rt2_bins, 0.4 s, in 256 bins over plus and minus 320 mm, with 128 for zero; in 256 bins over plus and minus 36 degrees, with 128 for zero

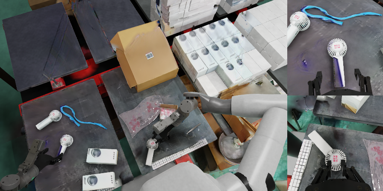R 296 -82 79, -15 68 -71, 98 21 0, 21. L 448 395 79, 48 -43 -76, -66 -75 0, 72. Camera 121 66 1043, 39 -18 -90, -42 -91 0

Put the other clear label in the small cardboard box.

0 133 108 125 83 114 157 178 128 128 128 128 128 128 0
